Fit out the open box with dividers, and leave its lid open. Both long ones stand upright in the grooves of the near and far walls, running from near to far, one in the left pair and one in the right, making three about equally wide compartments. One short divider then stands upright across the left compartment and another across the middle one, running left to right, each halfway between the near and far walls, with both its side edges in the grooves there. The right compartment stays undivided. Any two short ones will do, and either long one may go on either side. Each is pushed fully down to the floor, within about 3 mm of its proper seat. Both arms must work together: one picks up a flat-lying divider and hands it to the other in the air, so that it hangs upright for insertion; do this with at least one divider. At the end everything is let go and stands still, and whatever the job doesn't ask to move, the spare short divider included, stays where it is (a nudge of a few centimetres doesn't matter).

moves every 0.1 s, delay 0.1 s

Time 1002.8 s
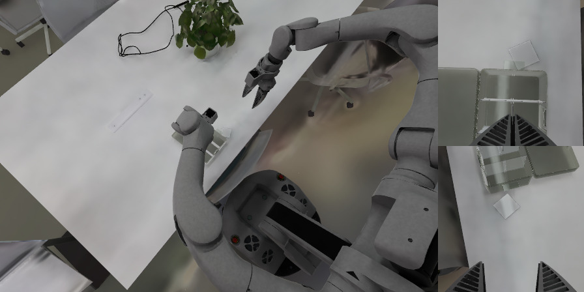C573 R538734371475595483442499581060e633627359 L492748330513598517580500440001e496625245

L500508498499502501500
L498508498
L499507499499503501500
L499507498
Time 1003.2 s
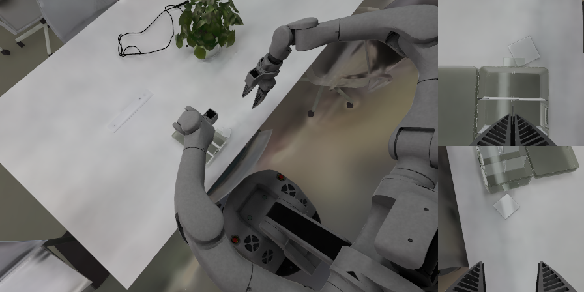C573 R538734371475595483442499581060e633627359 L492751330512598515579500438001e496626246

L501505499
L500504499
L500503500
L500502499
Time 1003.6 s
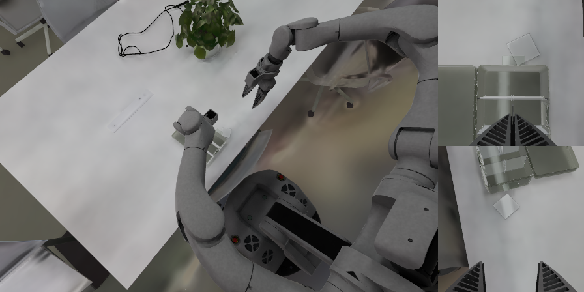C573 R538734371475595483442499581060e633627359 L492752330512598515578500437001e497626246

L500502499
L500502499
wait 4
L501501502
L502502504
L503502505
L503502505
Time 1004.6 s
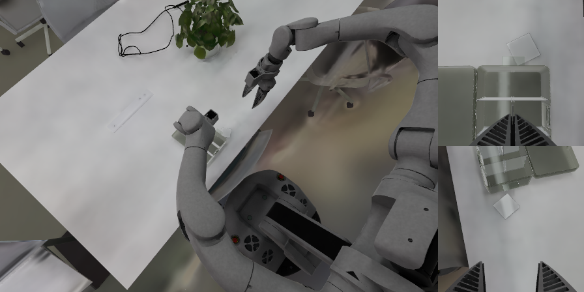C573 R538734371475595483442499581060e633627359 L492753330511598515578500437001e497627247

L502501503
L502500502
L502499501
L501499501
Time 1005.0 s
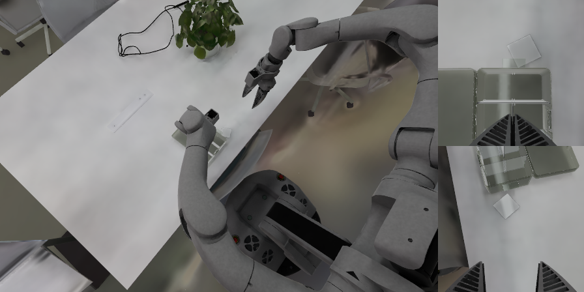C573 R538734371475595483442499581060e633627359 L492753331511598515578500437001e498628248

hold
L501499501
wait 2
L501500501
L501501501
L500502500
hold
L500502500
L499502500
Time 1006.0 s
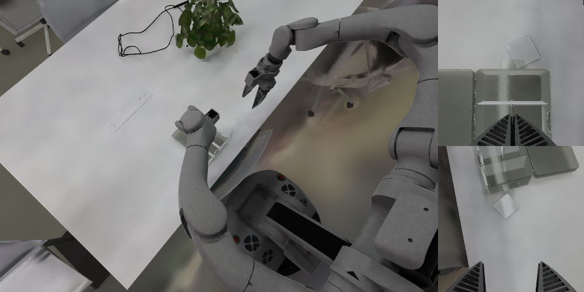C573 R538734371475595483442499581060e633627359 L493754331512598514578500437001e498628248

L499502501
L499502501
L499502501
L499502501
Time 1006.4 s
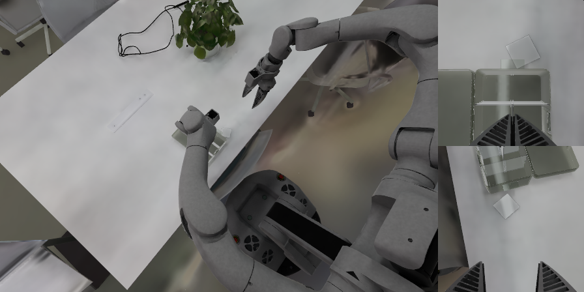C573 R538734371475595483442499581060e633627359 L493754331512598514578500437001e498629248

L500502501
L500502501
L499501502
L499501501
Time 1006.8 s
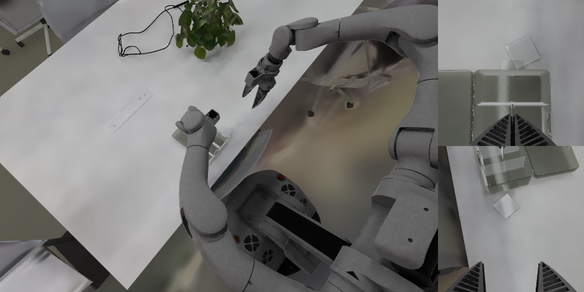C573 R538734371475595483442499581060e633627359 L493755332512598514578500437001e498629249

hold
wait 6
L500501500
L500502500
L500502500
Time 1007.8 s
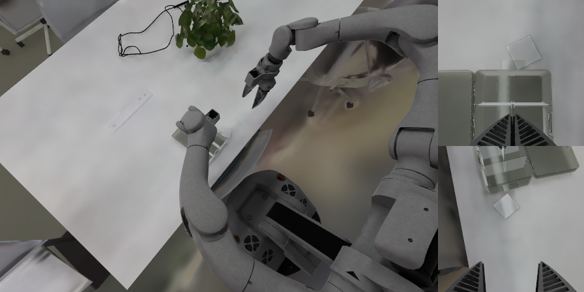C573 R538734371475595483442499581060e633627359 L493755332512598515578500437001e498629249

L499502500
L499502500
L499503500
L499504500
